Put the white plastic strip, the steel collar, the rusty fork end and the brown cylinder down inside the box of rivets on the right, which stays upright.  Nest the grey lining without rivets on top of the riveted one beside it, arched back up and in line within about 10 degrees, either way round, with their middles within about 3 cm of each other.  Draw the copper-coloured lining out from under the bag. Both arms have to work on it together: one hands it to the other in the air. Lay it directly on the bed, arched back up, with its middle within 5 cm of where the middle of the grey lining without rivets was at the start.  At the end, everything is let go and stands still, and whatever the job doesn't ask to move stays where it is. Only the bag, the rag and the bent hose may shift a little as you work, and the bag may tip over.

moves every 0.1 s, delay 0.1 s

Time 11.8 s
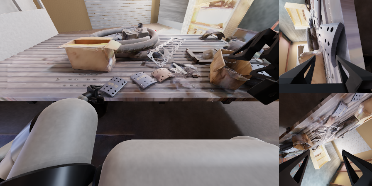C545 R578536320494562579415456528089e616565227 L430623377544531584486595473060e421578260

L507498510
L506498509e510510506
L507500508e511511505
L508500508
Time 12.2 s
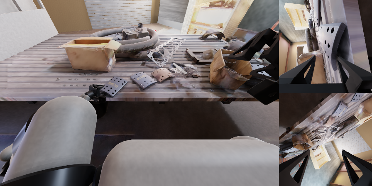C545 R578536320494562579415456528089e616565227 L432623380544530584486595473060e424580263

L507500508
L505498509
L507498509
L508498510
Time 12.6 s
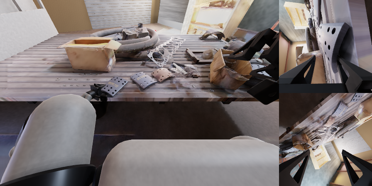C545 R578536320494562579415456528089e616565227 L433624383544530585486595473060e427582266

L508497509
L507497508e509506506
L505496505502500499460e507506504
L503498503501500499460
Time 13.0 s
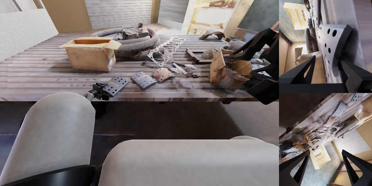C545 R578536320494562579415456528089e616565227 L436625385544532584485595472047e429583268

L502496501501500499460
L501492503502500499474
L501492503502500499478
L501494502502500499478
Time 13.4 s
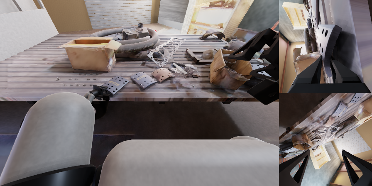C545 R578536320494562579415456528089e616565227 L436626385545532584486595472022e429583268

L501494502502500500479
L501495501
L500497500
hold
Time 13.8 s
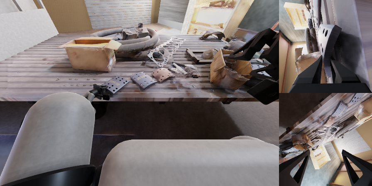C545 R578536320494562579415456528089e616565227 L436624386545530584486595473021e429583268

hold
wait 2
L500495499501500499490
L500489500502500498490
L500472500505500497490
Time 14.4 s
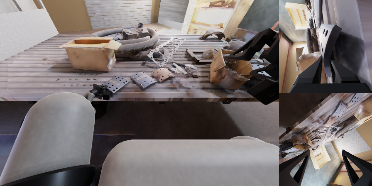C545 R578536320494562579415456528089e616565227 L437622386545528585488596475019e428583267

L499461500506500497482
L499454501507499497484
L500445504510498494485
L511443513511493495485
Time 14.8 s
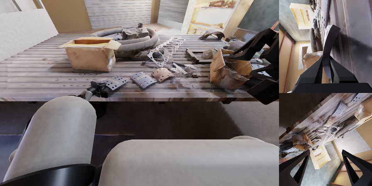C545 R578536320494562579415456528089e616565227 L436611385545521587492598480016e428585262

L519451519509487496490e514519491
L530470523505481497490e529531494
L538484526503477497490
L542487529502474497490
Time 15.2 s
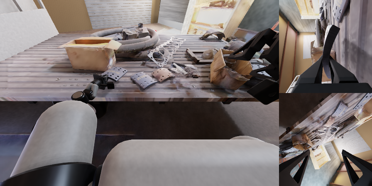C545 R578536320494562579415456528089e615565227 L444603394520518596496598483016e436592261

L543480530503474498490
L541472533504473499490
L540465535505473499490
L536465534505476499490
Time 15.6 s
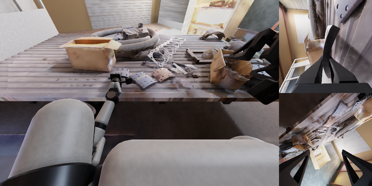C545 R578536320494562579415456528089e615565227 L460606404482522596504597478016e456599271

L535467531505478499490
L528470525505483500490
L525470520506488500490
L519468516507492502490
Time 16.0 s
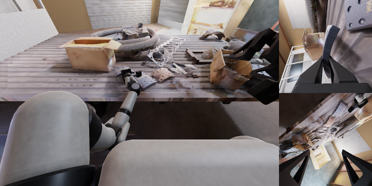C545 R578536320494562579415456528089e615565227 L469606412458524587510597478016e474594285

L515469513506494502490
L509469510506497502490
L505470507507499502490
L503472506507500502490
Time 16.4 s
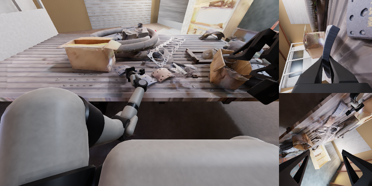C545 R578536320494562579415456528089e615565227 L472604414453524585511597478016e480590290

L502474505506500502490
L503474505506500502490
L503474505506500502490
L502478505505500501490
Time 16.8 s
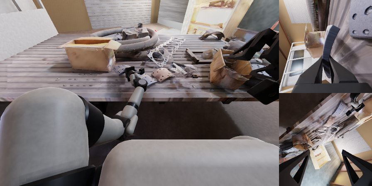C545 R578536320494562579415456528089e615565227 L471602415452522585510598481016e481590291

L502485503503500501490
L501493501
hold
hold
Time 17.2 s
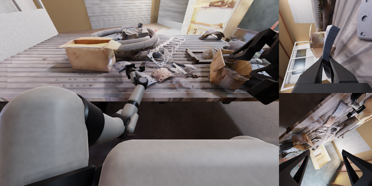C545 R578536320494562579415456528089e616565227 L471598416452519585510598483016e481589292

hold
B500496501
B500491503
B500486504
B499483504
B499481504
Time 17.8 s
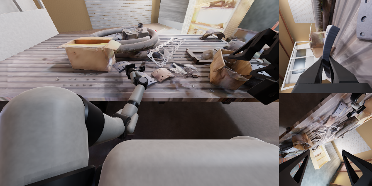C545 R579536320494562578415456528089e617565227 L472598416452519585510598483016e482589292

B499481505
B499481505
B499481505
B499481505
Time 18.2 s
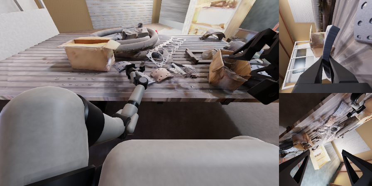C545 R577538317496562579416456530089e612567223 L473599415454519587509598483016e479590291

B498481504
B498481504
B498481505
B498481505
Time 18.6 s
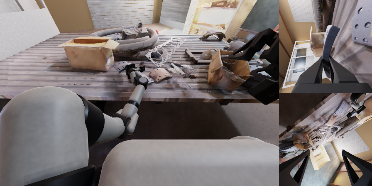C545 R580535318495562579415456530089e615563224 L475596416453519586509598483016e482587291

B498482505
B498482504
B498482504
B498481505
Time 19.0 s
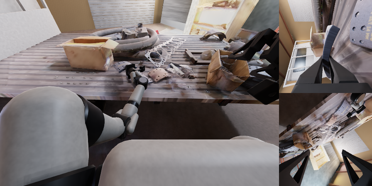C546 R579537317496562579415456530089e614566223 L474598415454519587509598483016e481589291

B498481505
B498481505
B498481505
B498481504
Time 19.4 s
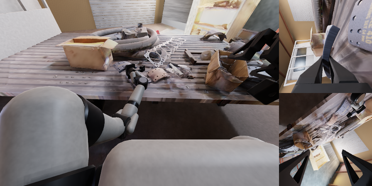C545 R583533317495562579415456529089e619562224 L478595414453519586509598483016e485586290

B498481504
B498481505
B498481505
B498481505
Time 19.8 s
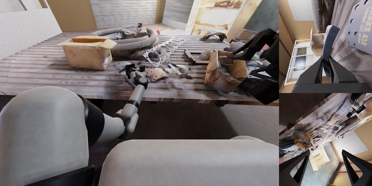C546 R582541318494562579415456529089e618570225 L476603415453519586509598483016e484594291

B498481505
B499481505
B499481504
B499481504
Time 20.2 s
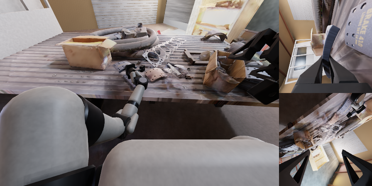C546 R580537318496562579416456530089e615566225 L476599417454519587509598483016e482590292

B499481505
B499481505
B499481505
B499481505
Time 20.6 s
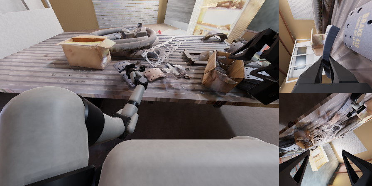C546 R580537317496562579415456530089e615565223 L475598415454519587509598483016e482589290

B499481504
B500481504
B500481504
B500481505
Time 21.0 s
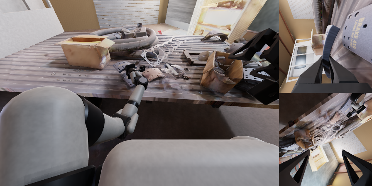C546 R582536318496562579415456530089e617565224 L478598416454519587509598483016e484589291

B500481505
B499481505
B499481505
B499481505
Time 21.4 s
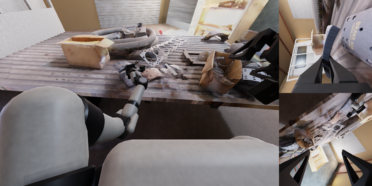C546 R581535312496562579416456530089e616564218 L477597410454519587509598483016e483588286

B499481505
B500481504
B500481504
B500481505
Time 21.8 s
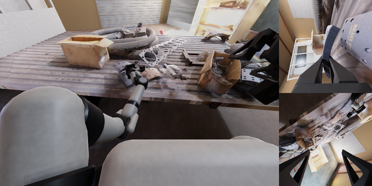C546 R580539314496562579415456530089e616568221 L476601413454519587509598483016e482592288

B500481505
B499481505
B499481505
B499481505
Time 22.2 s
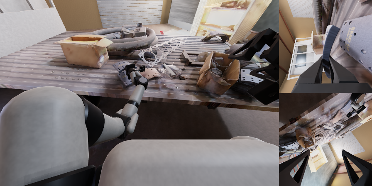C545 R578535315496562579416456531089e612564221 L475597414455519587509598483016e480588290

B499481504
B500481504
B500481505
B500481505
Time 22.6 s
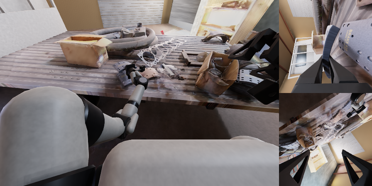C546 R584539318495562579415456530089e619568225 L480600416454519587509598483016e486591292

B500481505
B499481505
B499481504
B499481504
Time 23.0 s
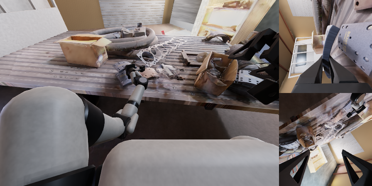C546 R584535314496562579415456530089e619563220 L479596412454519587509598483016e486587288

B499481505
B500486503
B500491502
hold
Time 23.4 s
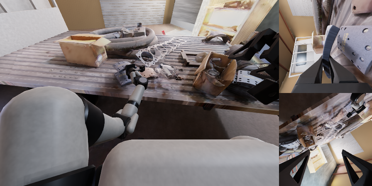C546 R582534315496562579416456531089e616562221 L478595414454519587509598483016e483586290

hold
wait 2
L499506499
L498512497
L498524494501499499490
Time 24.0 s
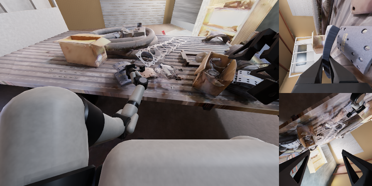C546 R581534315496562579416456531089e616563222 L477596414454519587508598483016e483586289

Re500506507 L497535492
Re500507508 L500537494
L503532496
L504517500497500498508
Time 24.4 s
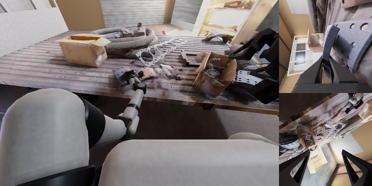C546 R581533315496561579416455531089e616564223 L474610411452519586509598483016e485587289

L505508502495501496500
L503510502491501494516
L501513500488501493516
R500502502500499501500 L499515500485500492524
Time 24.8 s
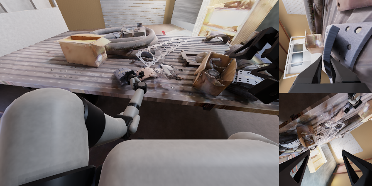C546 R581533315496561579416455530089e615564223 L476610413455529585515596475031e485586290

R499503504501498502500 L498516500484500492515
R499506508503496504500 L499517500482500490514
R499508512505494506500 L499516500479500489506
R499512516507491509500 L498514500480500489508
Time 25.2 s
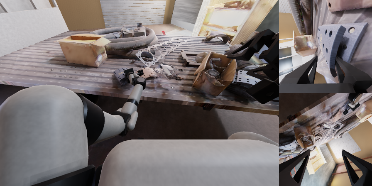C546 R581535318489558581417450525089e614567222 L476613414460552575525585454052e483583293

R498515520508490511500 L499514500482500490505
R498518523509489512500 L499517497485500492505
R497518524509489513500 L501518495487500493500
R495519526509489514494 L506516487491501496500
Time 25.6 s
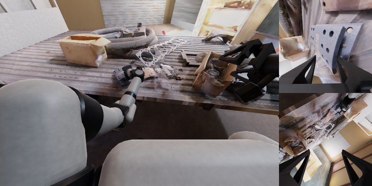C546 R580543328467545583425434506089e613572222 L475613415465567565533574441058e481579296

R493519528510489514494 L509515481494501497500
R491521531510491515494 L511518475495500497500
R490521534509493517500 L509530469493499497500
R488521536508495517495 L504523473492499498500
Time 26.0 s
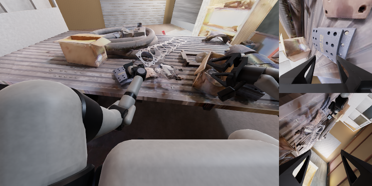C546 R576553340448525582442420488081e613576226 L479608411466567566533575442059e479580295

R486522537507496516500 L502509480493500498500
R484521538505500514494 L499486487495501498500
R481521537503503513500 L499474489496502498500
R477519536500506512495 L498474485500509497500
